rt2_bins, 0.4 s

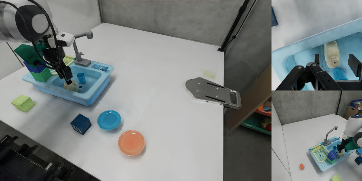R 504 129 132, -2 0 -100, 29 96 -1, 57. Camera 205 -344 543, 64 27 -72, 40 -91 2

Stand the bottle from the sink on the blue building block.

0 128 128 120 128 128 128 92
